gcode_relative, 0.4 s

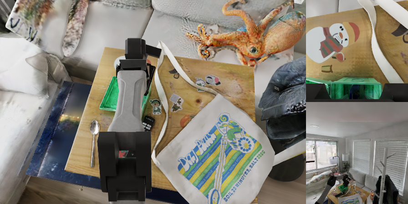R 510 173 33, 45 9 -89, 2 -100 -9, 29. Camera 150 0 750, 42 14 -90, 31 -95 0

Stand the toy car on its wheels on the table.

G91 G1 X0.3 Y-0.2 Z0.5 A0.0 B0.0 C0.0 S29.0
